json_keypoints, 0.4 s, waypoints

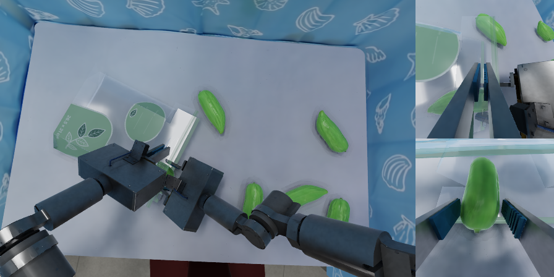R 382 106 31, 35 62 -70, 87 -49 0, 59. L 439 98 104, 37 -51 -78, -47 -83 32, 5. Camera 402 12 637, 12 -4 -99, -5 -100 4
{"right": {"points": [340.2, 31.5, 115.4, 347.4, 125.1, 30.9, 416.4, 86.7, 31.0]}, "left": {"points": [394.7, 159.5, 196.7, 433.5, 88.0, 107.6, 445.3, 108.9, 99.5]}}

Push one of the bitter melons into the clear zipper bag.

{"right": {"points": [329.5, 14.9, 103.3, 341.8, 115.7, 28.4, 410.3, 77.5, 29.1]}, "left": {"points": [394.9, 159.5, 196.8, 434.9, 90.2, 106.8, 444.2, 106.8, 100.4]}}
